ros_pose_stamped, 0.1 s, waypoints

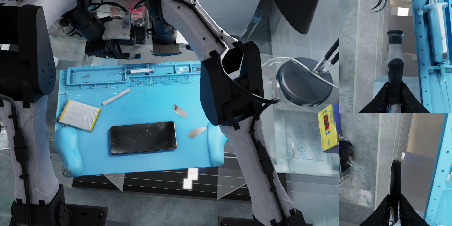R 469 33 14, 13 1 -99, -98 -13 -13, 13. L 445 166 19, 0 -42 -91, -100 -4 1, 13. Camera 1 0 702, 38 1 -93, 8 -100 2
right_pose: {position: {x: 0.4685, y: 0.0329, z: 0.0141}, orientation: {x: -0.749, y: 0.659, z: -0.044, w: 0.047}}
right_gripper: {position: 0.0127}
left_pose: {position: {x: 0.4449, y: 0.1660, z: 0.0195}, orientation: {x: 0.704, y: -0.677, z: 0.151, w: 0.154}}
left_gripper: {position: 0.0135}

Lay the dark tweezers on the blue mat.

right_pose: {position: {x: 0.4491, y: 0.0223, z: 0.0343}, orientation: {x: -0.748, y: 0.660, z: -0.044, w: 0.046}}
right_gripper: {position: 0.0054}
left_pose: {position: {x: 0.4314, y: 0.1656, z: 0.0514}, orientation: {x: 0.704, y: -0.677, z: 0.152, w: 0.152}}
left_gripper: {position: 0.0000}
